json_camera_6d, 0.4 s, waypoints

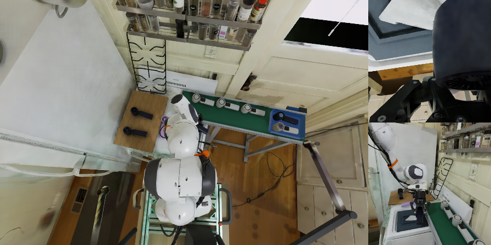R 108 39 1096, 43 47 77, 45 -85 27, 40. Camera 1152, -1 -31 -95
{"arm": {"position": [0.108, 0.039, 1.096], "rotation": [-0.783, -0.232, 0.577, 0.452, -0.850, 0.271], "gripper": 0.040}}

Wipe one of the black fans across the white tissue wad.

{"arm": {"position": [0.117, 0.009, 1.034], "rotation": [-0.913, -0.349, 0.213, 0.400, -0.871, 0.285], "gripper": 0.000}}
